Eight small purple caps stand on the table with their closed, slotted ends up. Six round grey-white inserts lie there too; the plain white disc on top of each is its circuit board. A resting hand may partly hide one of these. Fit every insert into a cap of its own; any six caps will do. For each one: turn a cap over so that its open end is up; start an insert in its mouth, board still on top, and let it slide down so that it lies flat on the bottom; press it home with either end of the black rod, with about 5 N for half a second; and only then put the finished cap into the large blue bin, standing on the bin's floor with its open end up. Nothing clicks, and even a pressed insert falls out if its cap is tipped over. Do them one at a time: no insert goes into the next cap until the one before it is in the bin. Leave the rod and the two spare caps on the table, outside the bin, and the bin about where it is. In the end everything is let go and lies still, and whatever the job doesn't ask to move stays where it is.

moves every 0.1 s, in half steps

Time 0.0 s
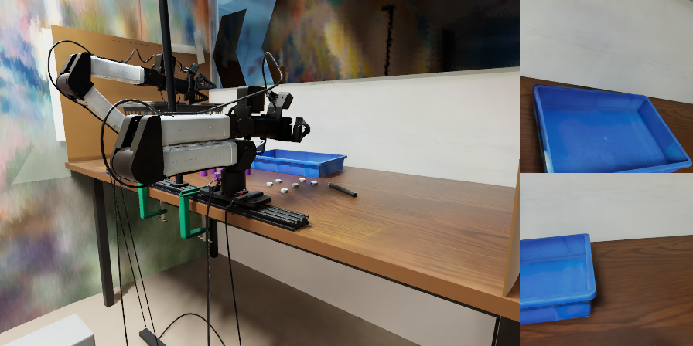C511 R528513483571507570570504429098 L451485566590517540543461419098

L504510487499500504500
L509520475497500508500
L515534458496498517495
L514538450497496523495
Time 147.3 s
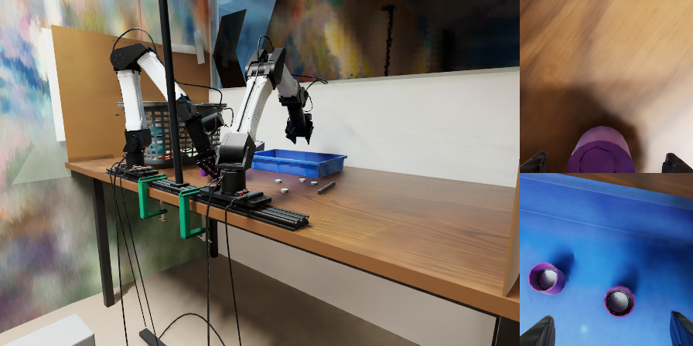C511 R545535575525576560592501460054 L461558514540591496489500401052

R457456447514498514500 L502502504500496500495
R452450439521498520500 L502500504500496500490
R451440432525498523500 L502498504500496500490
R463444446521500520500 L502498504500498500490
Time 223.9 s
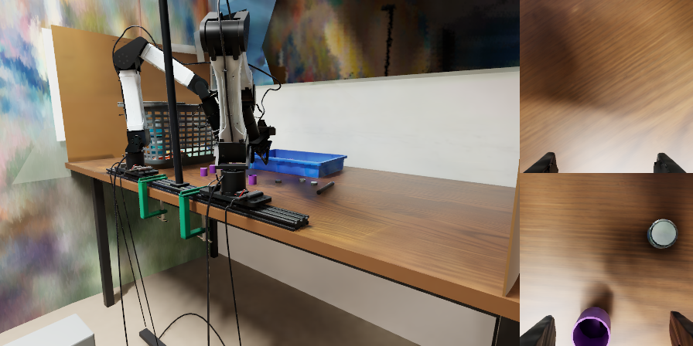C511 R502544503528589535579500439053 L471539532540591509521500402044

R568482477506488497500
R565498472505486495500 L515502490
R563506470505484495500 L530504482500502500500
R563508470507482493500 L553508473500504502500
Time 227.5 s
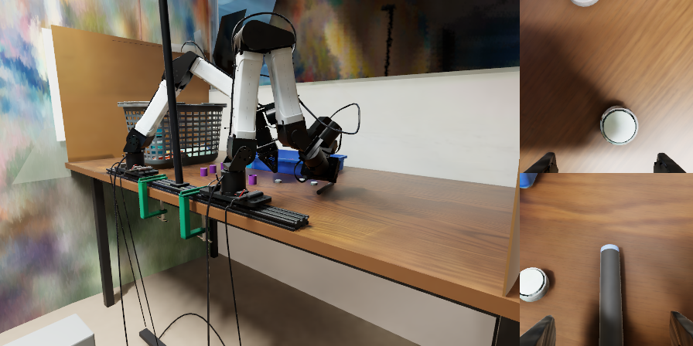C511 R554553486543555572586500449053 L511552511535594497490500400044

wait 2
L506508497
L509516493
L511522491
L507522489
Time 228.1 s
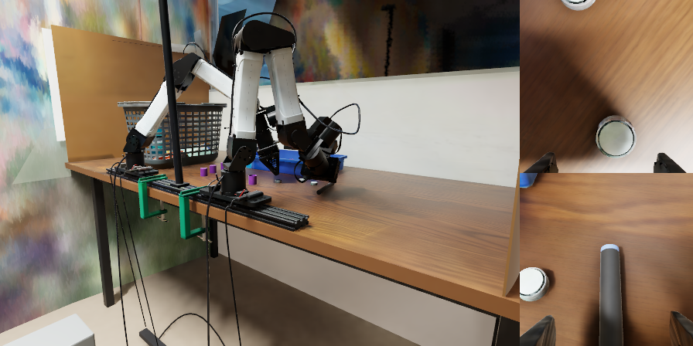C511 R554553486543555572586500449053 L512554510535594497490500400044

L507518493
L505514495
L506512497
L502514498
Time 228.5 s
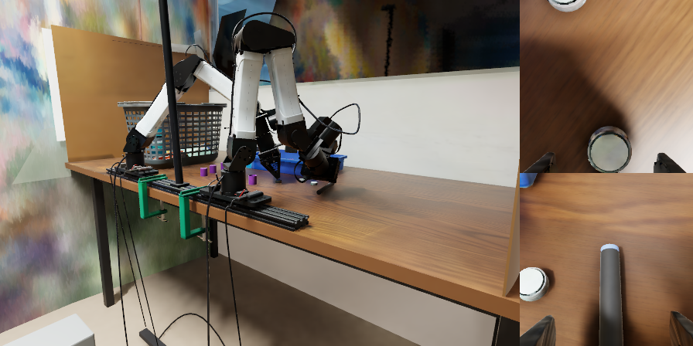C511 R554553486543555572586500449053 L513557509535594496489500401044

L502514498
L500516498
L498518498
L496518499
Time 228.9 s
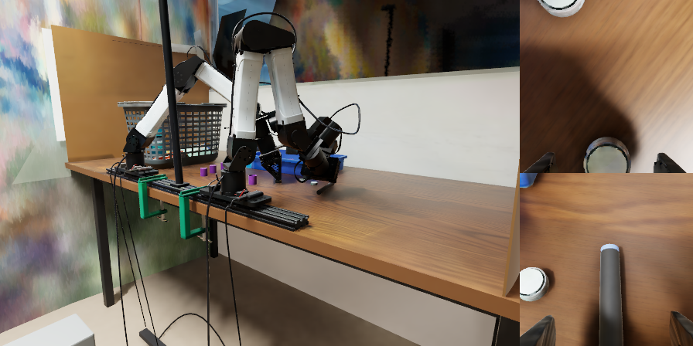C511 R554553486543555572586500449053 L514558509536593496489500401044

L494516501
L492514501
L490514501
L490514501
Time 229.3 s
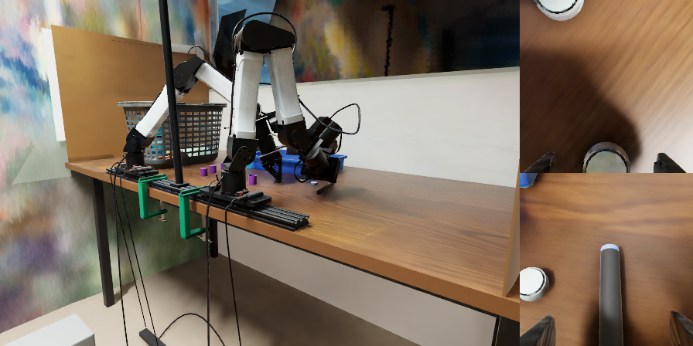C511 R554553486543555572586500449053 L515558509536593496489500401044

L490514501
L488514501501498506500
L490514501
L490510501
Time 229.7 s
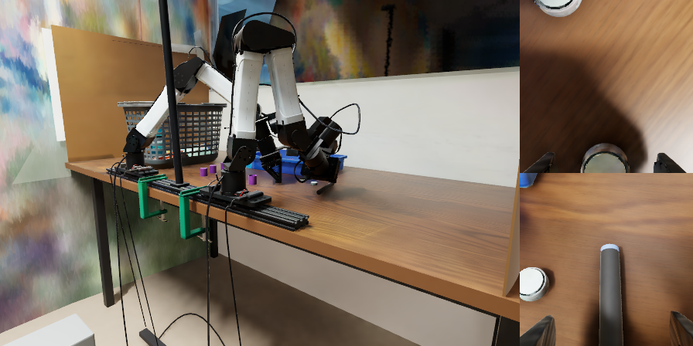C511 R554553486543555572586500449053 L514560509535593496490500401044

L492508501
L492504501
L492506501500500502495
L492506501500500502495
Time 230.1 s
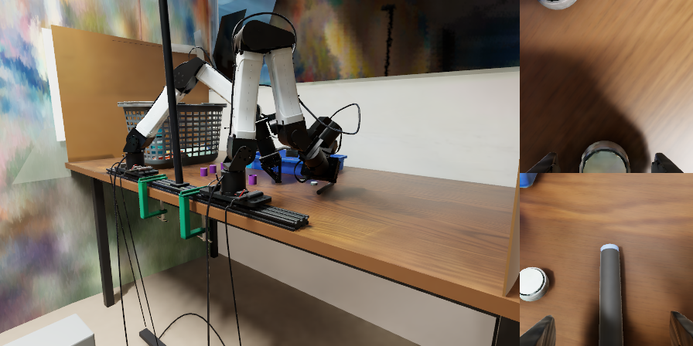C511 R554553486543555572586500449053 L514560509534594496490500401041

L496502500500500502490
L500498500500500500490
L502496500500500498490
L504494500500500498490
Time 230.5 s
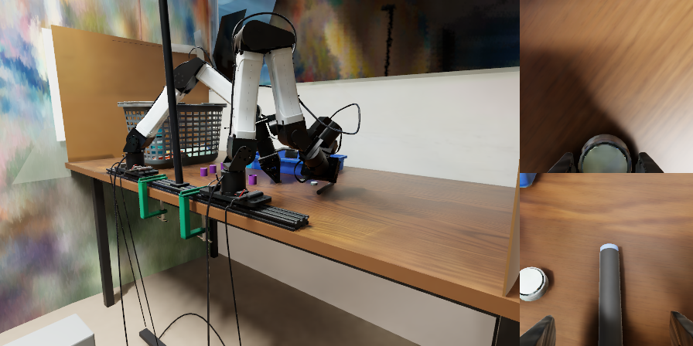C511 R554553486543555572586499449053 L513561509533594496490500401028

L514456498499500492490
L524418497498500486490
L520390498499500488491
L522360497498500486491
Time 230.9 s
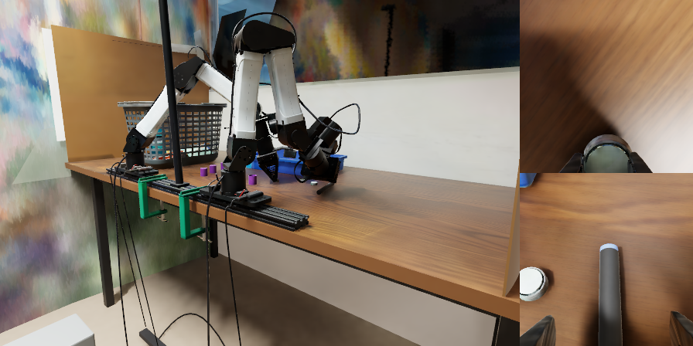C511 R554553486543555572586499449053 L510558509528596497490500400020

L508354499498500486495
L490362499499500488495
L466392502500502498495
L454418502500502504505
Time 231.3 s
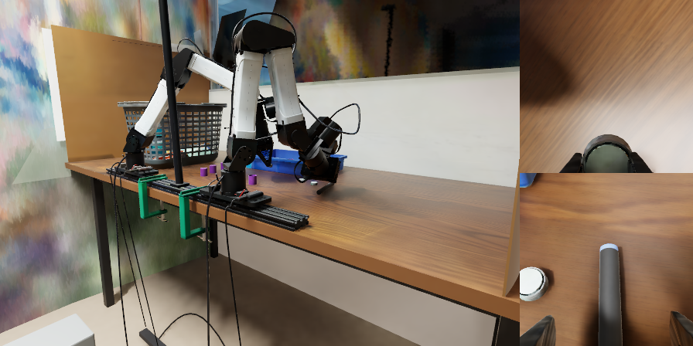C511 R554553486543555572586499449053 L503546510522598497490500400020

L448438502501502508500
L440450501501504510500
L442464503501504512500
L448476502502504514500
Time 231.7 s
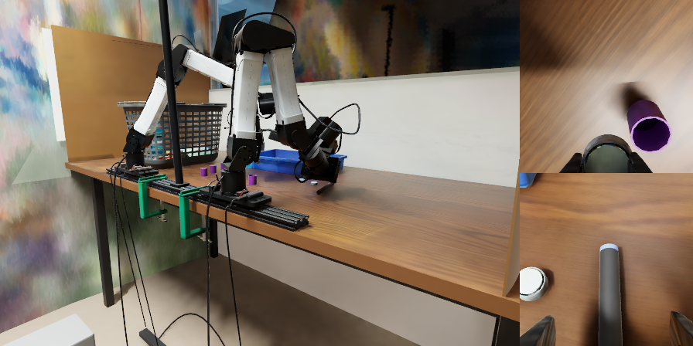C511 R554553486543555572586499449053 L494543510512599498490500401020

L464482502501504510500
L474484501501504506500
L487494494500506502500
L497502488500506500500
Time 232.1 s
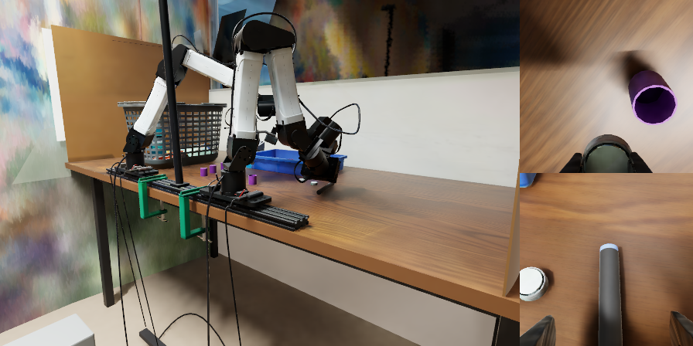C511 R554553486543555572586499449053 L489544510504600499489500401020

L500506486500508500500
L499510490500506502500
L501514492
L501520494500506502500
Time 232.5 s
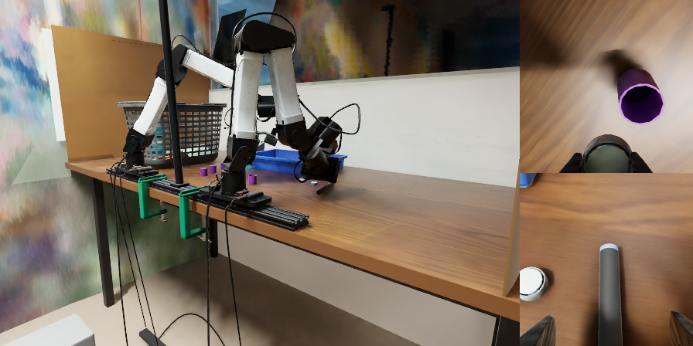C511 R554553486543555572586499449053 L489544508503600499488500401020

L503520492
L503516494
L501516494500504502500
L501518494
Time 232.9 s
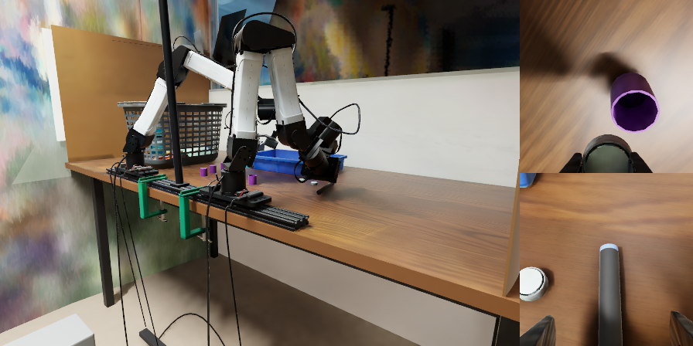C511 R554553486543555572586499449053 L489546507503600499487500401020

L503516496
L502512498
L502506500
L502506500
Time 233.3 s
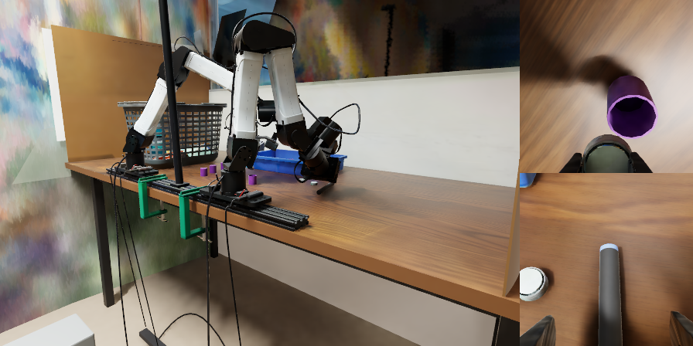C511 R554553486543555572586499449053 L489547507502600499486500401020

L502506500
L502506500
L500504500
hold
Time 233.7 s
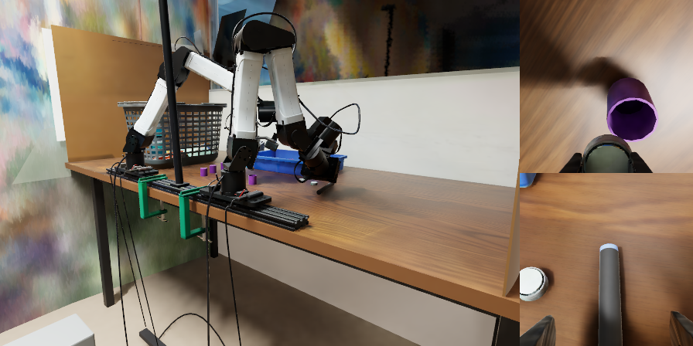C511 R554553486543555572586499449053 L489548507502600499486500401020

hold
hold
R500510500 L501506494500504502500
R498520502 L502512486500506502500
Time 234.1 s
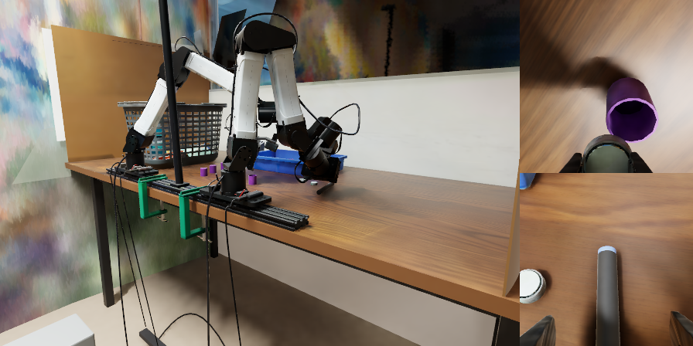C511 R555554486544554572586498449053 L489549506501600499485500401020

R494528501499500504500 L504512481500506500500
R490528499497498508500 L508508481500506498500
R490524499497498508500 L509504489
R494520501499498506500 L507508495
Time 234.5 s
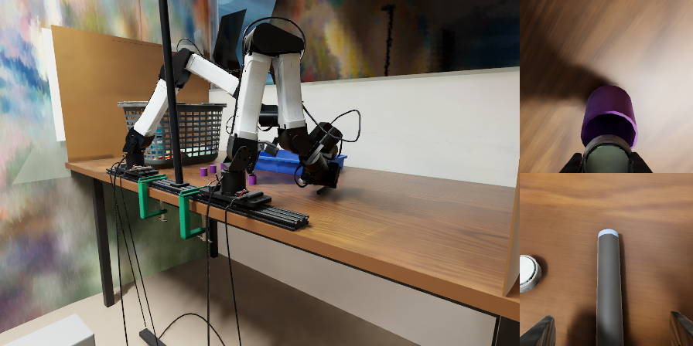C511 R554558486542556571586501449053 L489551504501600499482500402020

R496518502 L508504499
R499514504 L506500499
R500508504 L506496499
R499504504 L506496499
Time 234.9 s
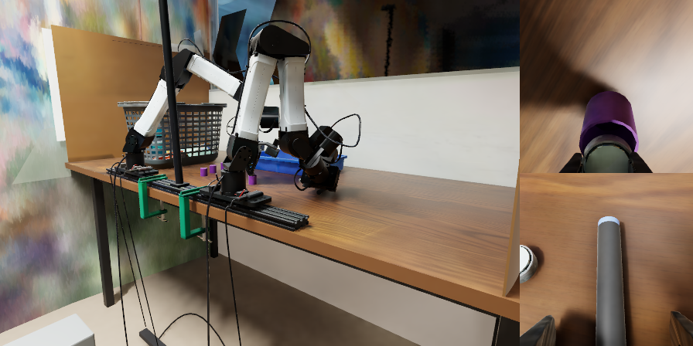C511 R554560486542557571586501449053 L490552504501600499482500402020

R496502502 L506498499
R496504502 L506498499
R496504502 L508498499
R496504502 L510498499
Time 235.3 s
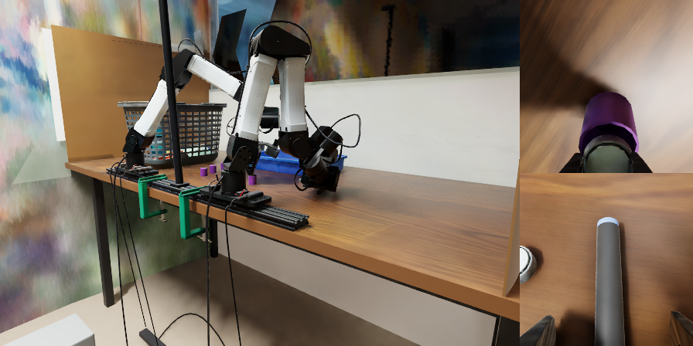C511 R554560486542556571586501449053 L490552504501600499482500402020

R496504502498498502495 L512500497500500496500
R496504502498498502495 L514502496
R498504502500498502490 L512504499
R498504500500500502490 L510504499
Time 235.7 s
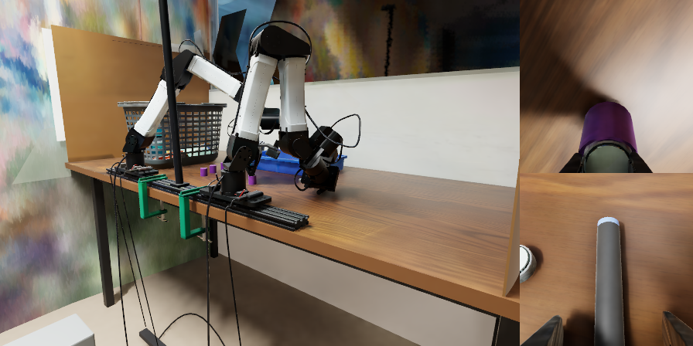C511 R554560486542556571586500449046 L490553503501600499482500402020

R498504502500500502490 L508500499
R496502500500500504490 L508500499
R498502500500500504490 L506500499
R498502500500500502490 L506500499
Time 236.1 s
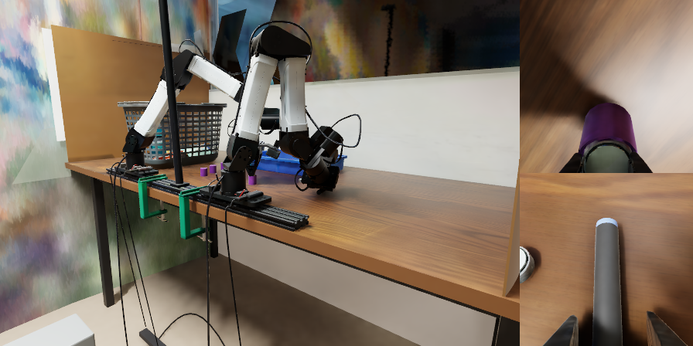C511 R554560486542556571586500449029 L491553503502600499482500402020

R498500500500500502490 L506500499
R496502500500500502490 L506500499
R498500500500500500490 L506500499
R498500498500500502490 L506500499
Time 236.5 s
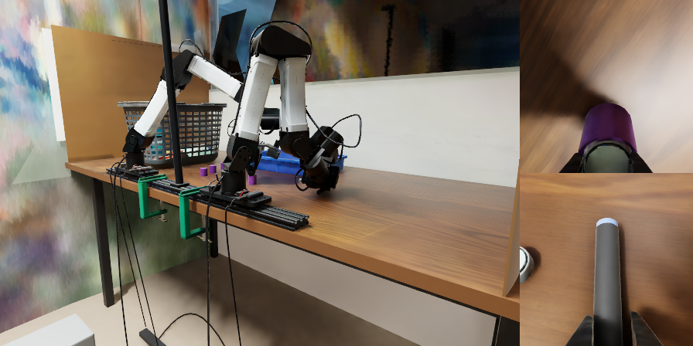C511 R554560486542557571586501449016 L491554503502600499482500402020

R496502499500500502492 L506500499
R498500500500500500494 L506500499
R498500500500500500495
R498500498500500500495
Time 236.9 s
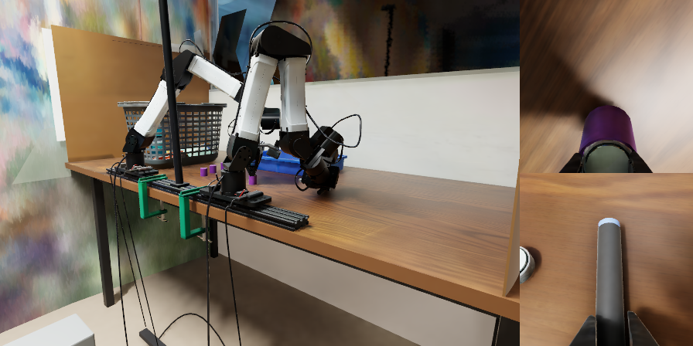C511 R554560486541557571586501449014 L491553503502600499482500402020

R498502498500500500505
hold
hold
R496502500
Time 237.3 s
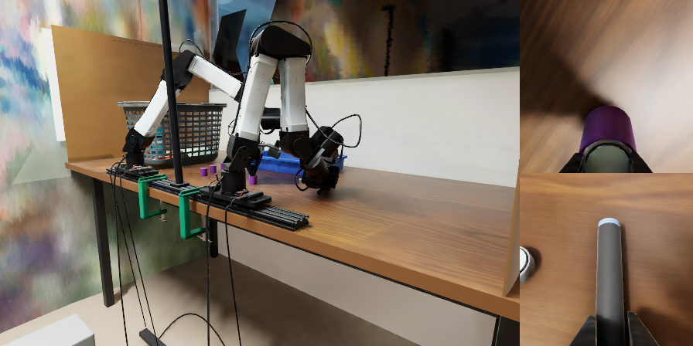C511 R554560486541557571586501449014 L491553503502600499482500402020

R502472502502500498490 L500500500500500500520
R508444503503500494490 L500500500500500500520
R513418504502506498490 L498498500500500500512
R519402508500510500490 L498490500
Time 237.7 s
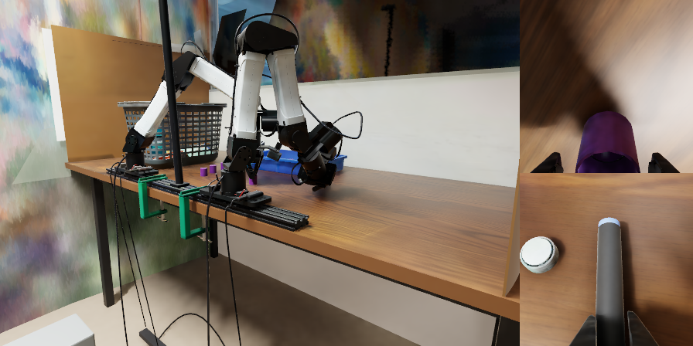C511 R550558484536562570585509448013 L491555503501600499482500402040

R526392511497518504490 L510452499497500492500
R529390519495522507490 L520418496496500486500
R519398520491528511490 L509396505496498484500
R510408519492530515490 L490388515498498482500
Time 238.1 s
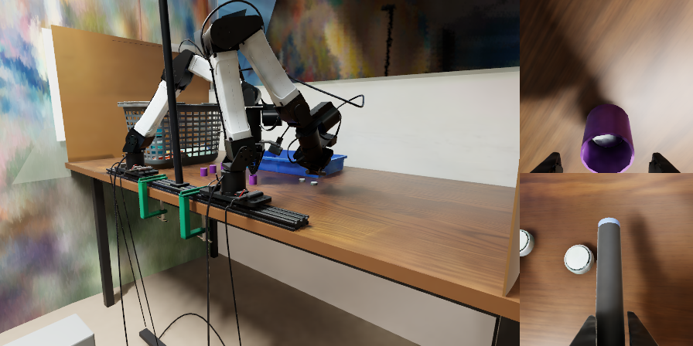C511 R545548485529573562578520440013 L492549503503600499482500402040

R500414518492534517490 L464404531498496484500
R495418521492534517490 L443430543498494486500
R489424524492536519490 L418468557499490494500
R487428526492536519490 L417488563501488494500
